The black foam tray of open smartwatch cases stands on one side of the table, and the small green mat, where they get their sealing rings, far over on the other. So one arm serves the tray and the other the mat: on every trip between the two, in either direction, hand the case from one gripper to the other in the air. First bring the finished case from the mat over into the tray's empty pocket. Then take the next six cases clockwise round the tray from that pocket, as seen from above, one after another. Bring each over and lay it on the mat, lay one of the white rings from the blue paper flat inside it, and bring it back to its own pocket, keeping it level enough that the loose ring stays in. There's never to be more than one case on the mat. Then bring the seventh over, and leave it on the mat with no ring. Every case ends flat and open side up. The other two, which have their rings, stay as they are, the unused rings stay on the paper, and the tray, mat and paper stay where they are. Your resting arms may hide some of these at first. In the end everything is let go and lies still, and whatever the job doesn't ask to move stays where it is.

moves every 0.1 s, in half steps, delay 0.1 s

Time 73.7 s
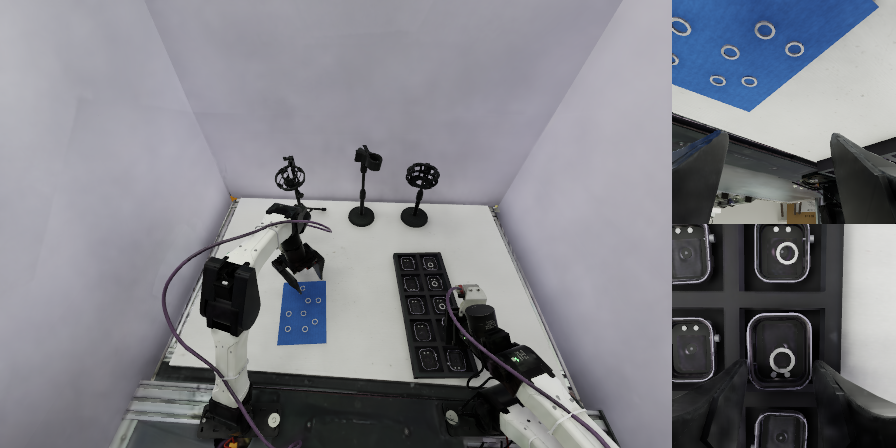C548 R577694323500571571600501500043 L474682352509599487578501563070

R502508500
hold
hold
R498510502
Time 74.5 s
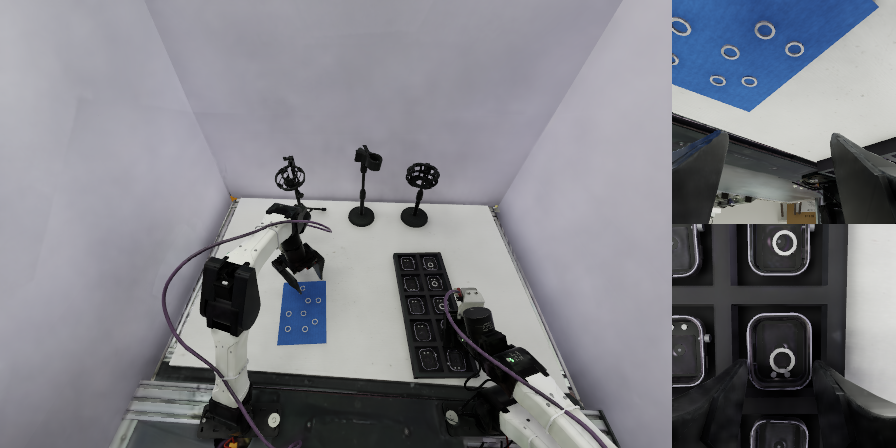C548 R578698322500572570600500499043 L474682352509599487578501563070

R498510502
R498504502
hold
R498496504
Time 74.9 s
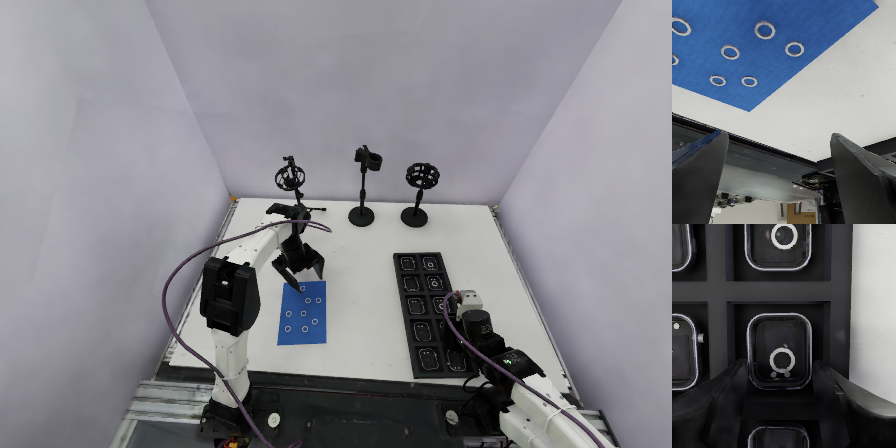C548 R578700322500571570600501499043 L474682352509599487578501563070

R498496504
hold
hold
hold
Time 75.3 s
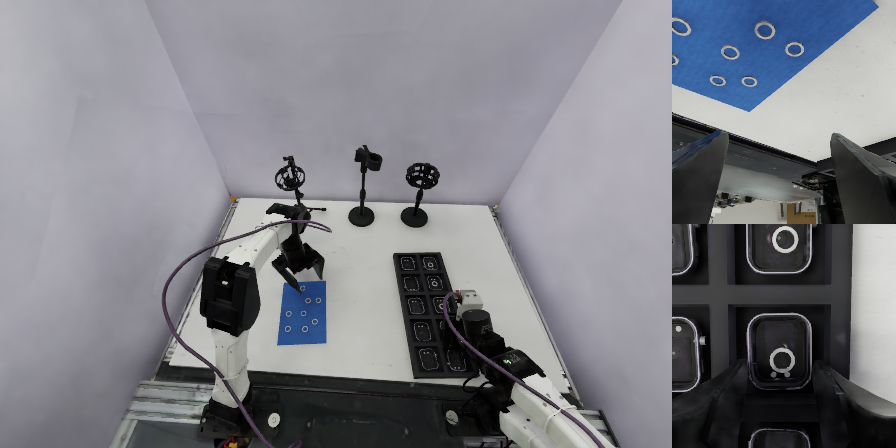C548 R578699323500571571600501499043 L474682352509599487578501563070

hold
R500492502500502500514
R500484504502502500506
R500484504502500500505
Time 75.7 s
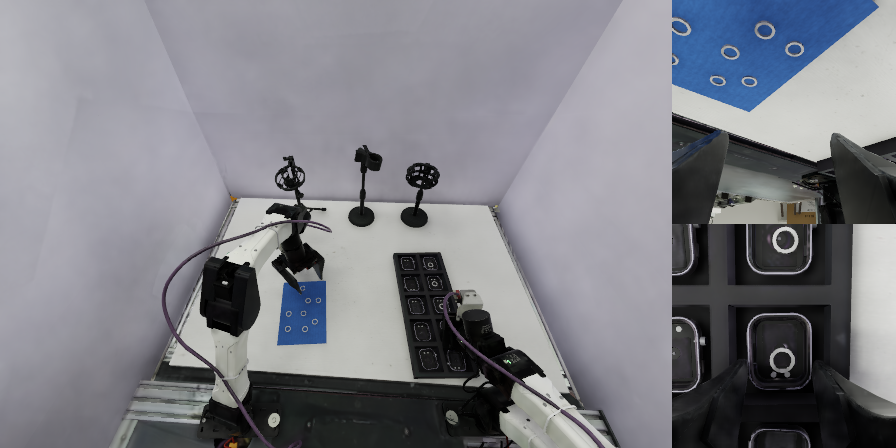C548 R578699323500571571600501499052 L474682352509599487578501563070

R500484504
R500484504
R500484504
R502478500500502500500
R503474494496502498500
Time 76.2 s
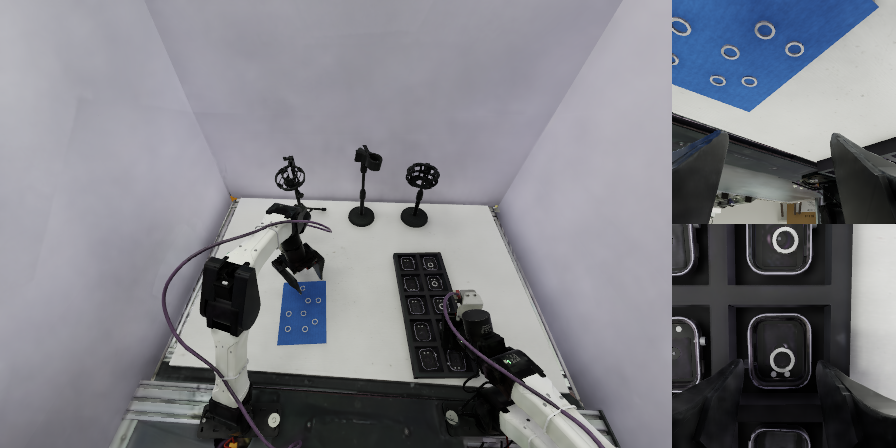C548 R577699323500571571600501499048 L474682352509599487578501563070

R501462494
R505460489494500497500
R507458485492502497500
R508460481492502497500
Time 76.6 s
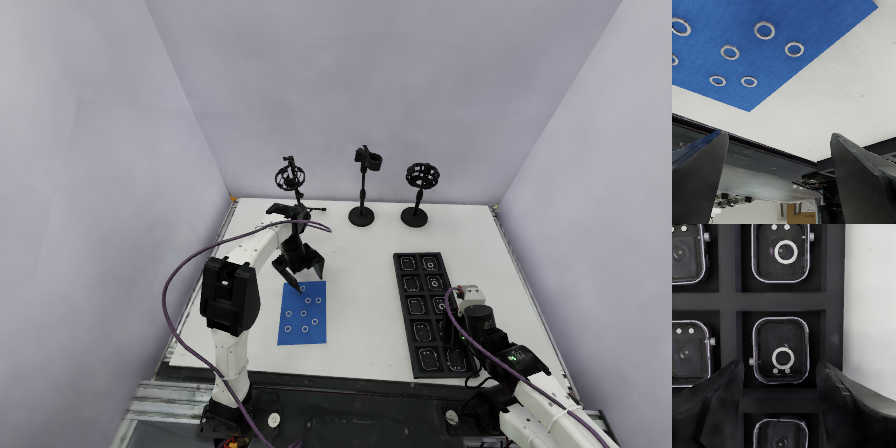C548 R577693323500571571600501499048 L474682352509599487578501563070

R522486436482512496485
R536514390471524493485
R527522365461522496489
R515520358455516496500
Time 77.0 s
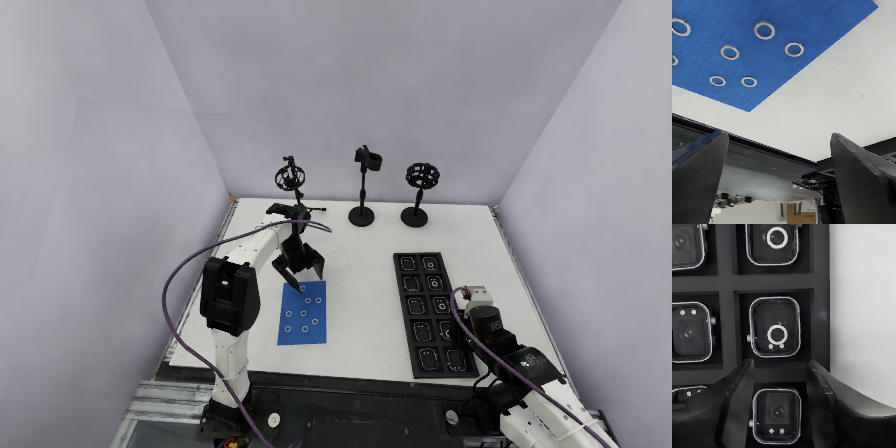C548 R579689315502573568600501496033 L474682352509599487578501563070

R494520396464504497500
R477522432476492498500
R485532467488492499500
R495538492496494500500
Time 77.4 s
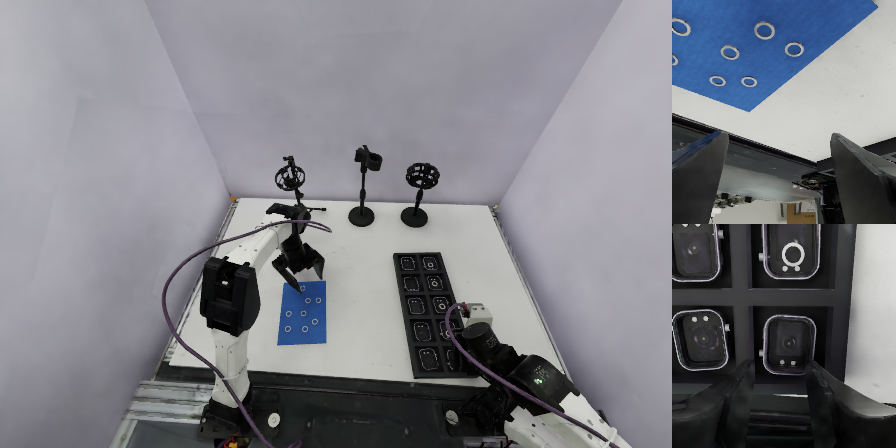C548 R574691304497581558600502503033 L474682352509599487578501563070

R514544497496502496500
R518540496496504496500
R514528497
R512522495496502498500
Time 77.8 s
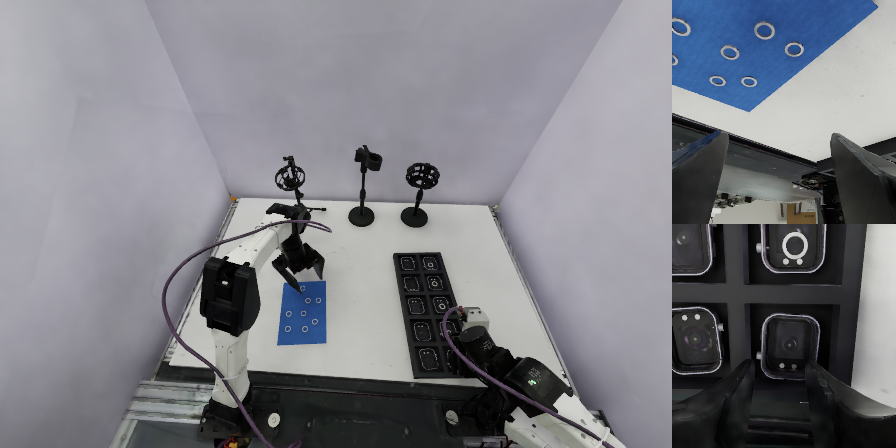C548 R576696304499582557600501500033 L474682352509599487578501563070

R509520493
R509518491
R505516491
R505516491
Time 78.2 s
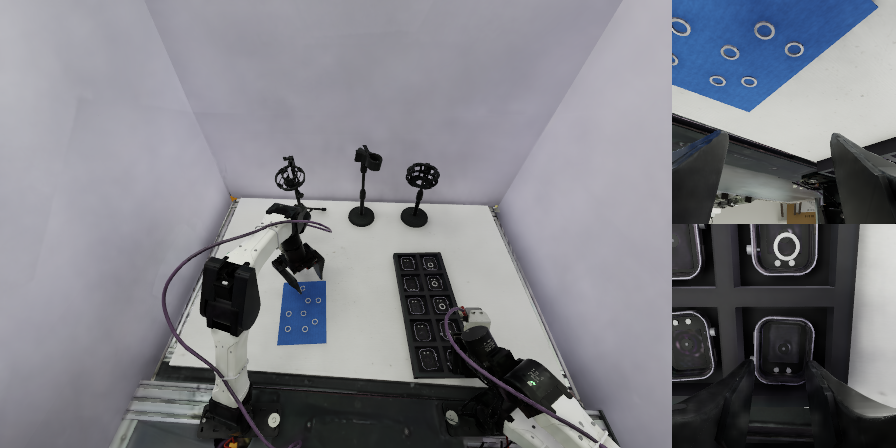C548 R577697304500582558600501499033 L474682352509599487578501563070

R503514492494498499500
R503514490494500499500
R503514490
R503514490
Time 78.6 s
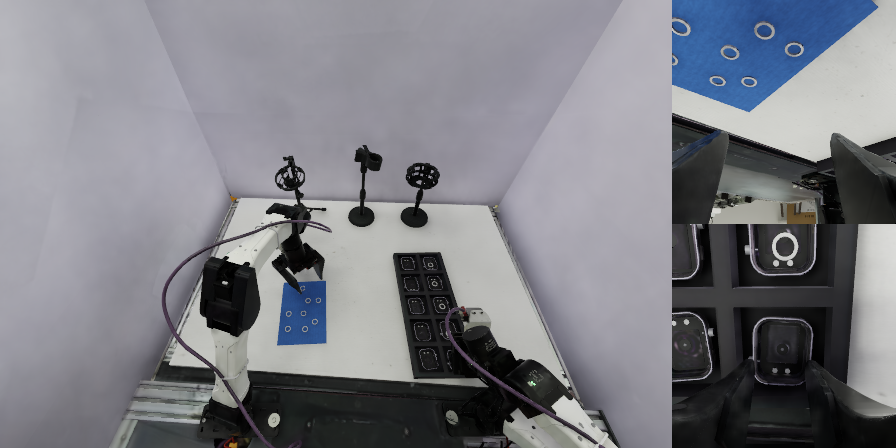C548 R577697304500582557600501499033 L474682353509599487578501563070

R503512492
R503508494
R502504496
R502504496
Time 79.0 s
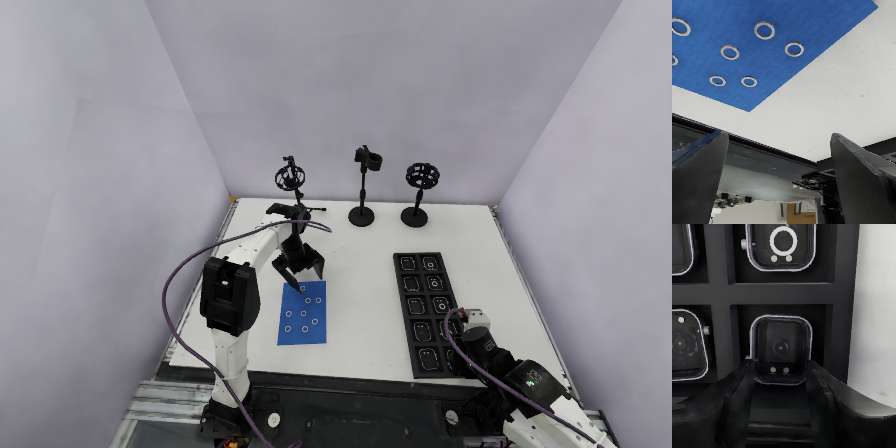C548 R577698303500583556600501499033 L474682353509599487578501563070

R502504496
R502502496
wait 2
R502502496500500498520
R504504496500500498520
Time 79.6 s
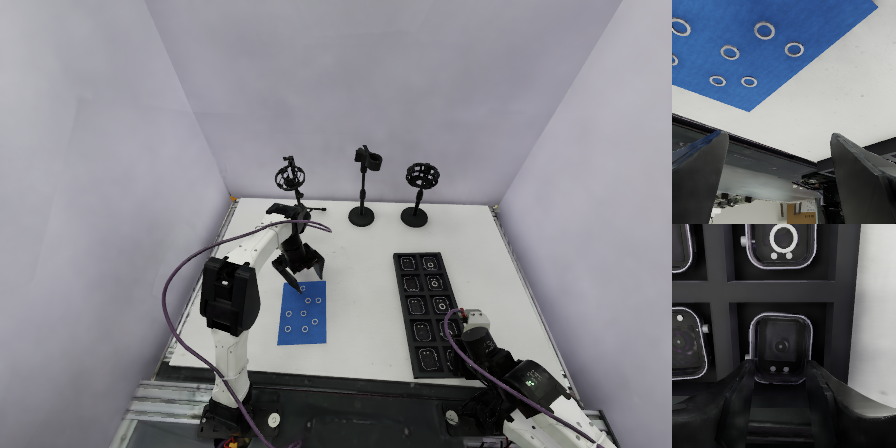C548 R577699303500583556600501499038 L474682353509599487578501563070

R504504498500500498515
hold
R500506502
R500510502
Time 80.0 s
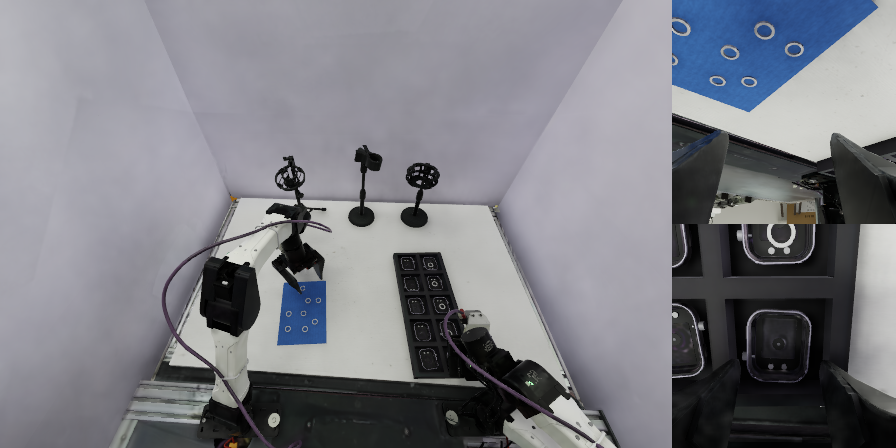C548 R577699302500584555600500499053 L474682353509599487578501563070

R500510502
R500506504
R500506504504500502494
R500506504504500500494
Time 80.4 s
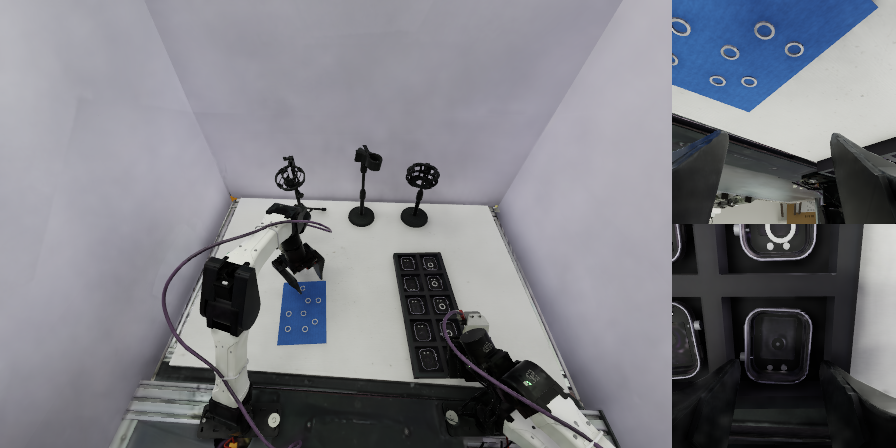C548 R578701302501584554600500499052 L474682353509599487578501563070

R501502506
R501500506
R501498506
R501498506
R503498506
R503498506
R503498506
R503498506
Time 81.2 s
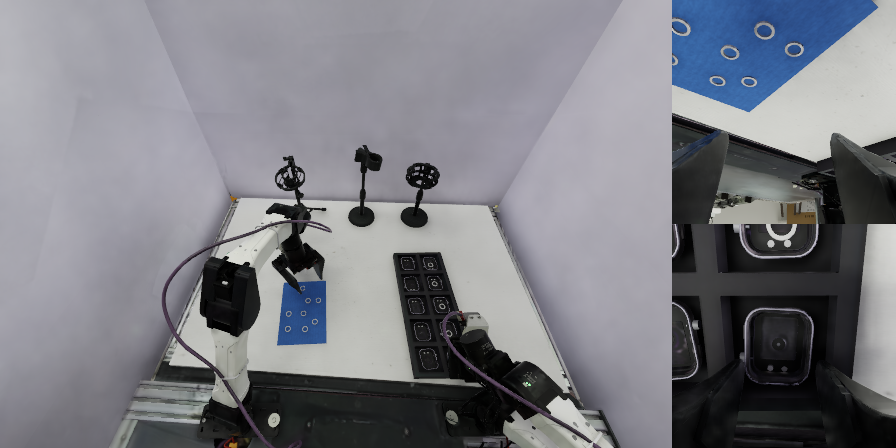C548 R577702302500584554600500499048 L474682353509599487578501563070

R503498506
R501498506
R500498504
hold
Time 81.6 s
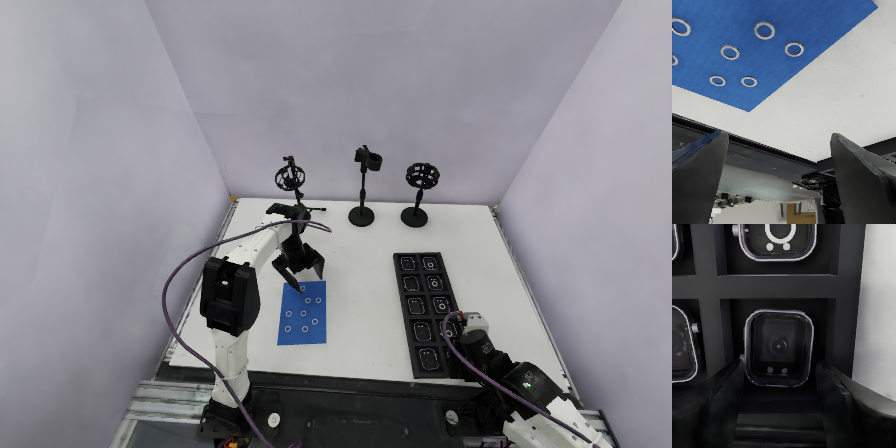C548 R578701302501583555600500499048 L474682353509599487578501563070

hold
hold
hold
R500500500500500502460
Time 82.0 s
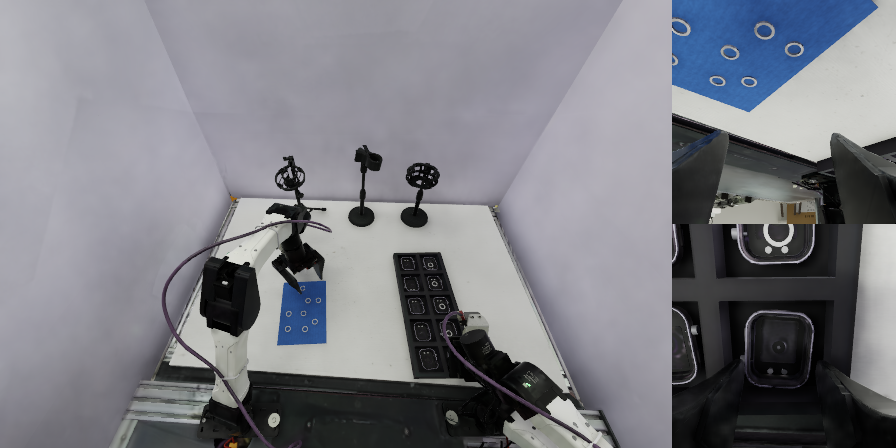C548 R578701302501583555600500499048 L474682353509599487578501563070

R500500500500500502460
R500500500500500502460
R498500498500500502460
R498500498500500502460
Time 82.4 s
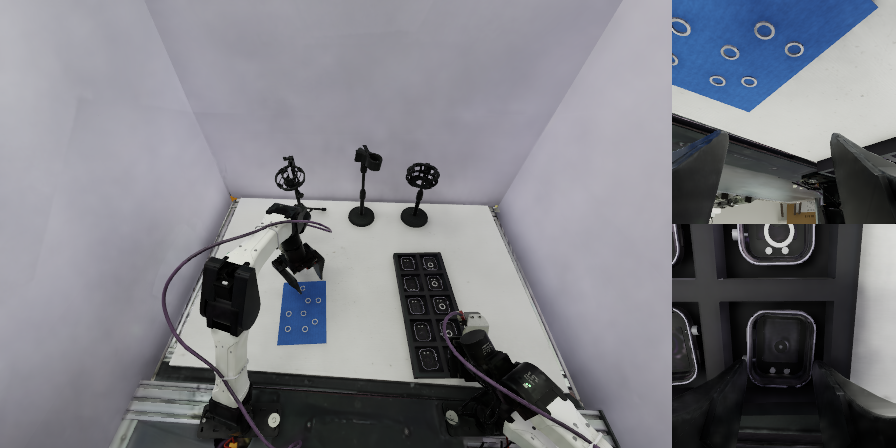C548 R578701303501583556600500499043 L474682353509599487578501563070

R502488496496500498490
R505476493490500497490
R505460491490500497490
R503442492492500497490
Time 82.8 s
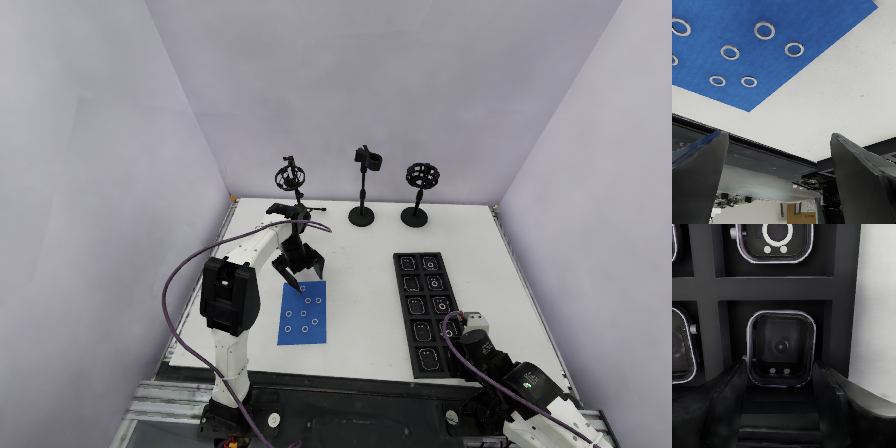C548 R579700302503584554600498498043 L474682353509599487578501563070

R492426501498500500490
R487418507500502504490
R426422545509488509490
R369432579518474516490
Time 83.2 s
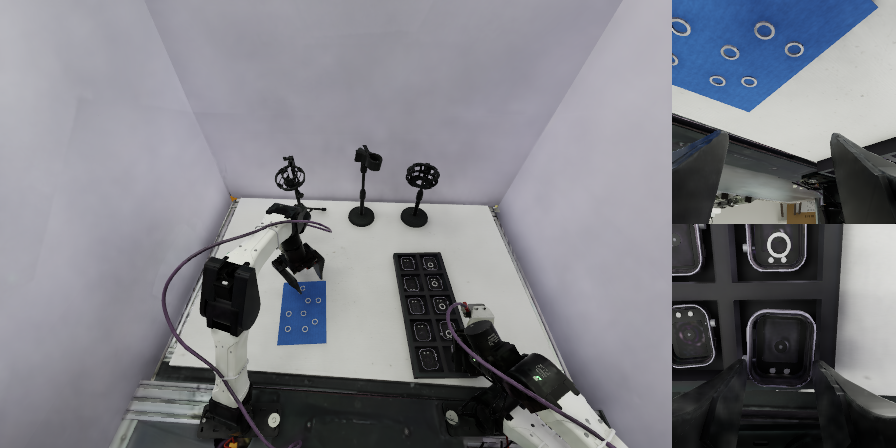C548 R577689304501583556600500499043 L474682353509599487578501563070

R324456589515458515490
R310468594515456515490
R312470592513454513490 L521496490493496495500
R314470588513450513490 L542494480485494489500
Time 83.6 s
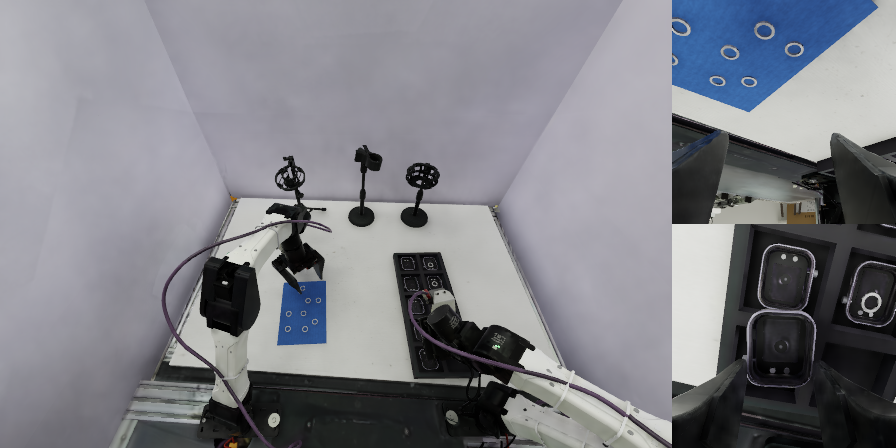C548 R553688314488585552597499524043 L474682353509599487578501563070

R321472581509446511490 L570492475478494484500
R324472573507442509490 L594492473472494479500
R330474569503446506490 L602500476470498479500
R333480564500448504490 L596512477470500483500
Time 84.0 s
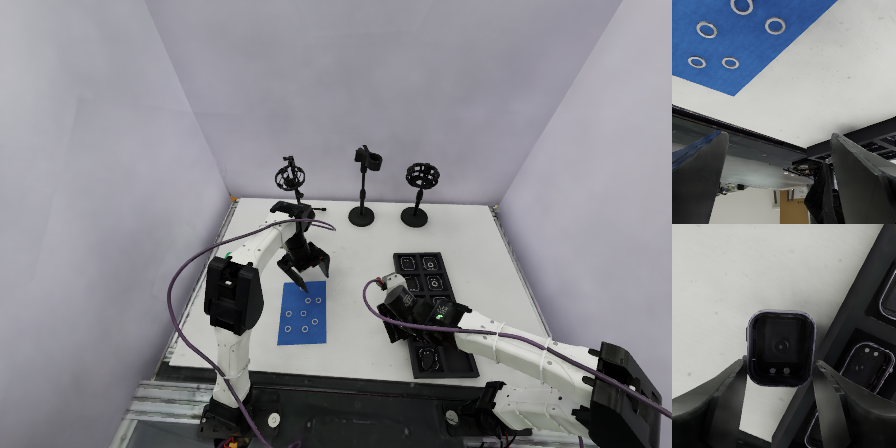C548 R530688326477585548589498546043 L483680352517597483577498564070

R347482561498458504490 L575514483477498488500
R361482557498464504490 L559512488483498494500
R387482553499474506490 L545518492491498495500
R404484549501482506490 L540528494495500494500
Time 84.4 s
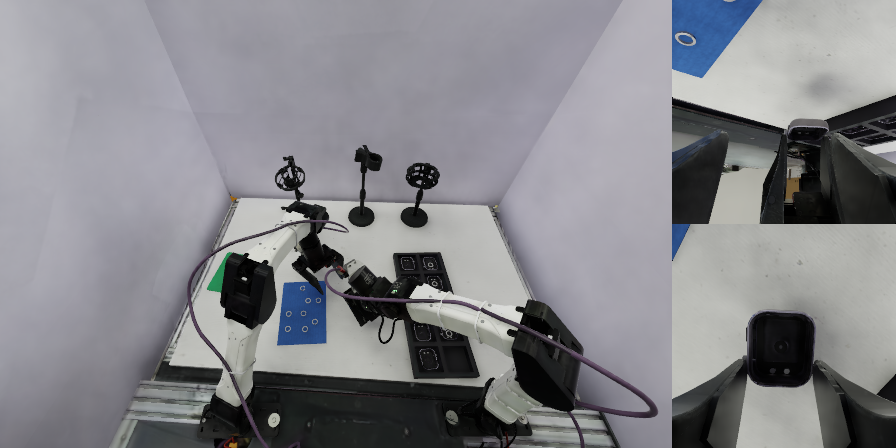C548 R509688337470585544580498560043 L492682352521595478577498563070

R433486539498490504490 L531536487496500496500
R449488533498494504490 L528542481494500497500
R467490517 L524538478492500499500
R480490506 L522526478492500499500
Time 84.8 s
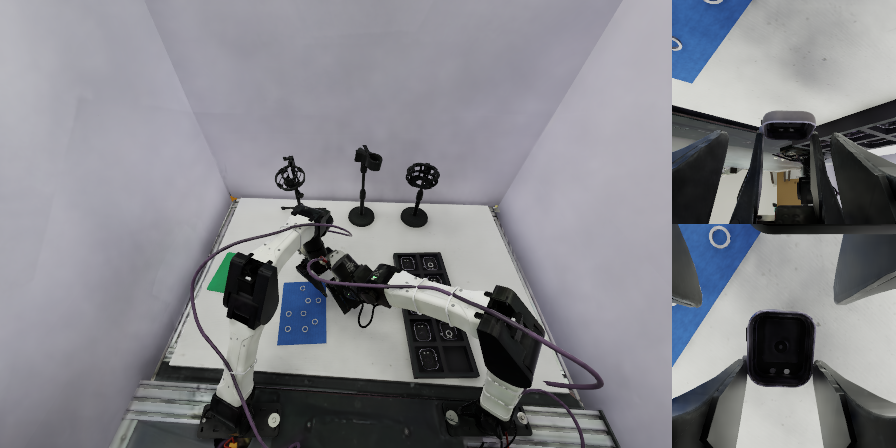C548 R501687343467584544578499562043 L494686350520595477577499563070

R488492497 L520516480494500499500
R487490495 L516514478492500499500
R488490497 L514510481492500499500
R488490497 L515506485494500497500
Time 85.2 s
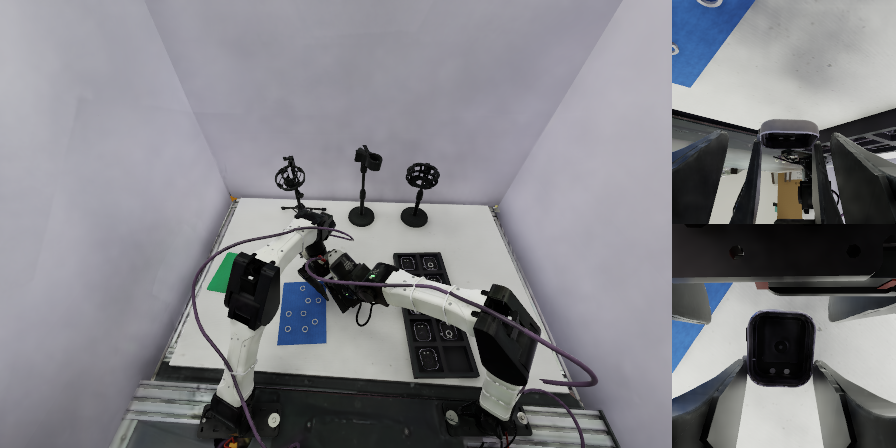C548 R501687343467584543578499562043 L494688349520595476578500563070

R490492499 L515504487494500497500
R494496497 L515502487494500497500
R498502496 L515502487494500497500
L515502485494500497500
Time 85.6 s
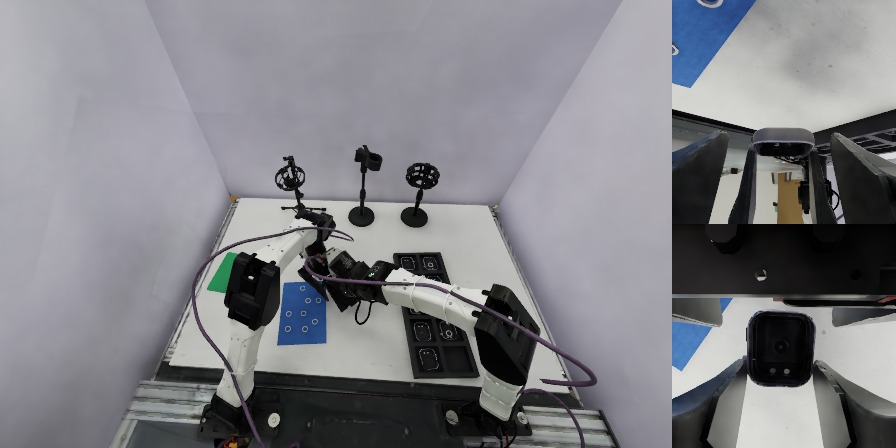C548 R499686343466584542577500563043 L494688349520595476578500563070

L513502487494500499500
L509504489
L503504494
L500504496
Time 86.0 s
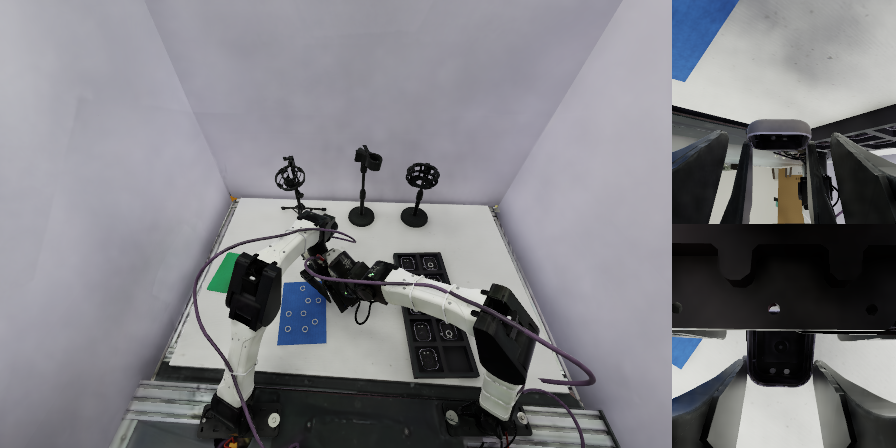C548 R500686343466584541577500563043 L496688347521594474578500563070

L496504498
L496504498
L496504498
L496504498
L496504498
L496504498
L496504498
L496504498
L498504498
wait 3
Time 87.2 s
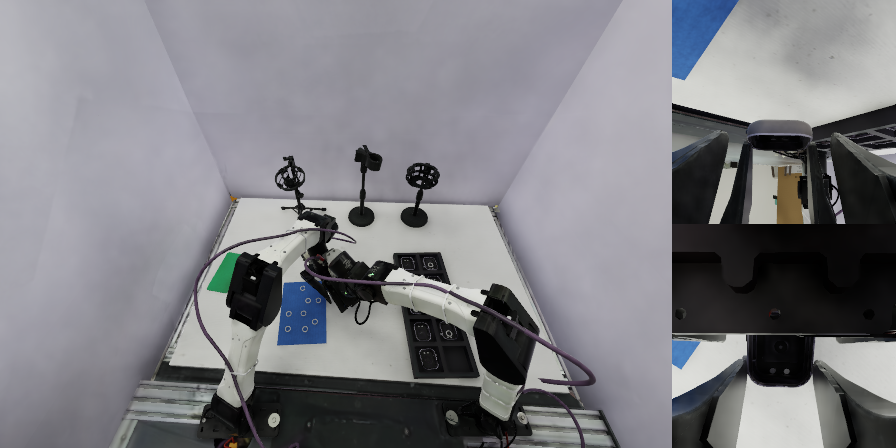C548 R500686343466584541577500563043 L496688347521594473578501563070

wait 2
L498500500502500500460
L498500500502500500460
L500500502502500500460
L498498502502502500460
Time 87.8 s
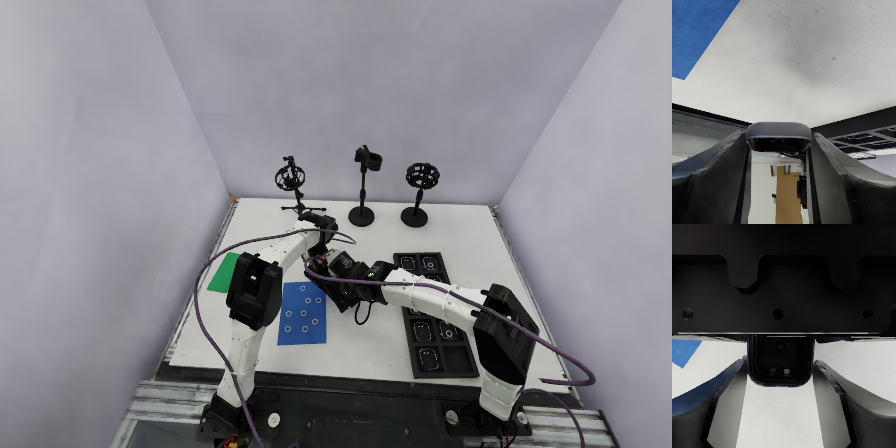C548 R499686343465584541577501564043 L496689347521594473577501563044

R500498504 L498498502502502500460
R500498504 L498498504502502500460
R500498504502502500521
R500498504502502500521
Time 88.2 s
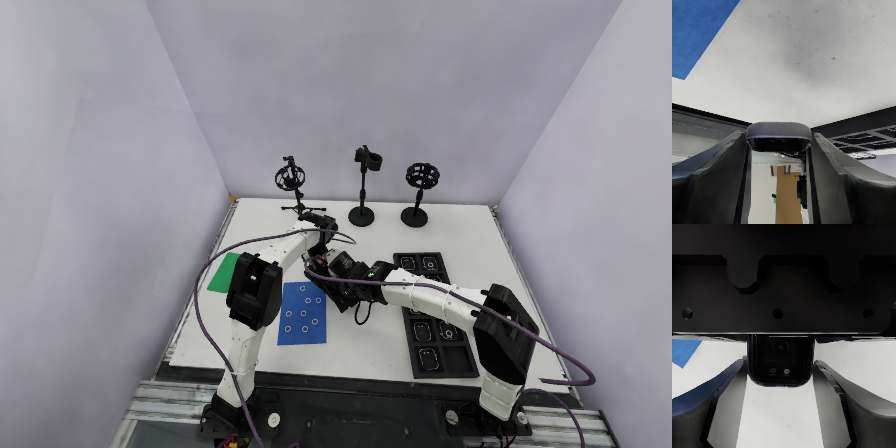C548 R499686343465584541577501564043 L496689347521594473577501563044

R500496504502502500520
hold
R514490481 L481496512502512500490
R530480461 L460496522500522500490
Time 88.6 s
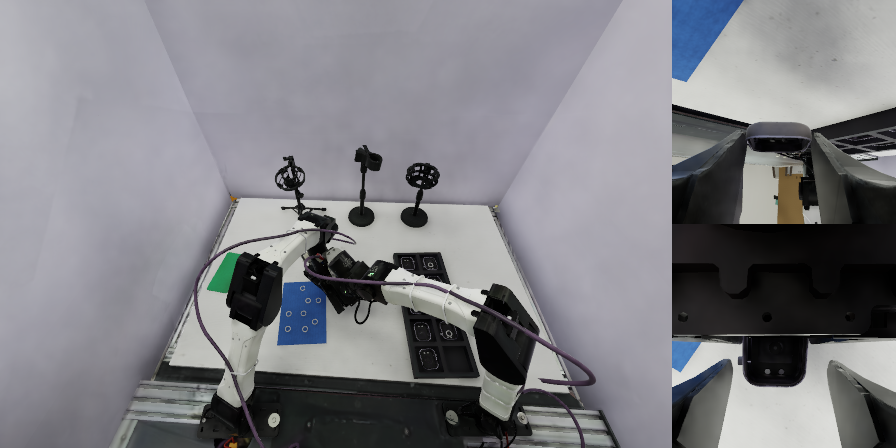C548 R499685344466584543578499563063 L496689347520594473578501562044

R565472448498496498500 L416504526504548498490
R595466439498492500500 L374514528504568498490
R611470445498492500500 L334524512504588500490
R616484455496492498500 L317526501504600502490
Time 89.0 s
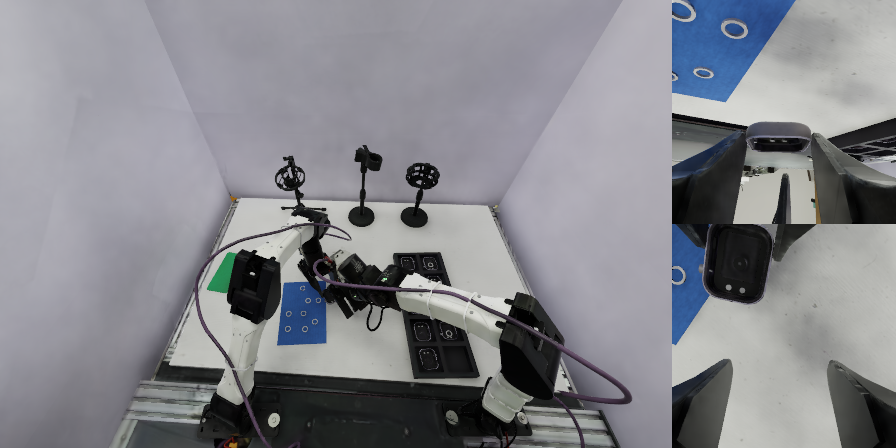C548 R509680337464582544577499564063 L482691351514594470591499541044

R601500468494498497500 L318524489502608502490
R584510472492502497500 L319526479496612504490
R552516473490500497500 L326512485494614503490
R532518473490496497500 L331498496496612500490
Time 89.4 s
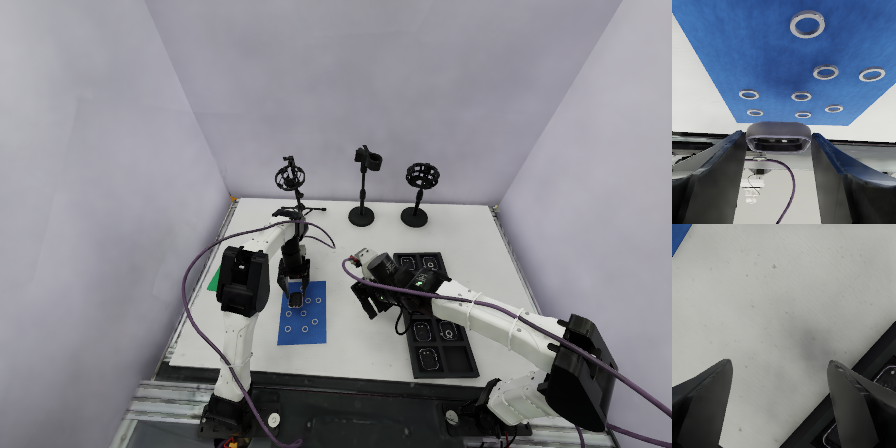C548 R522677337466581547579498561063 L457697348498593464600500494044

R518518476490496497500 L339486523498612498490
R514520475490494497500 L346478545500610496490
R514520475490496497500 L354472574504610496490
R514520475490496497500 L358472594506610497490
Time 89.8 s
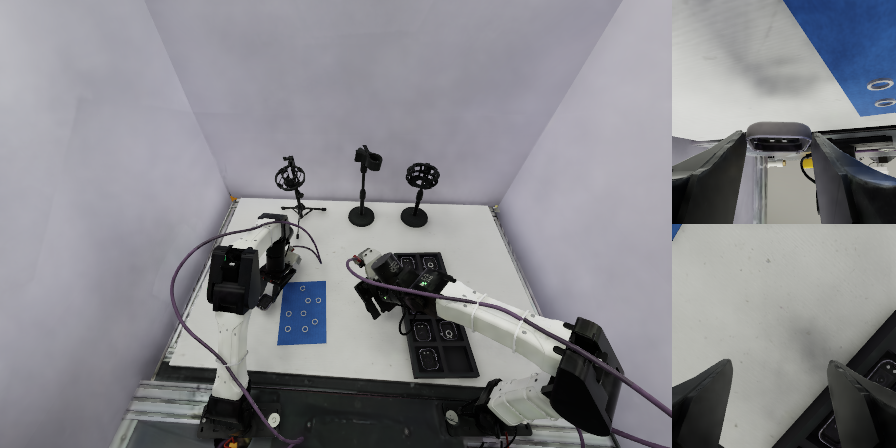C548 R522677337465582546579498562063 L435697351482592464585496447044

R512516479492496497500 L358472614508608497490
R509506487 L357476620508608499490
R503500494 L357482620508596499490
L358492616508584501490
